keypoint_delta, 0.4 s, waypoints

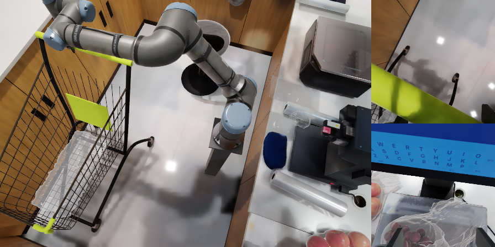R 413 637 -395, 47 88 -11, -22 0 -98, 87. L -500 885 772, 0 100 1, 98 0 17, 88. Camera 1048, 0 92 40, 100 0 0

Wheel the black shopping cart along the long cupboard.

L476504474500500500500500499
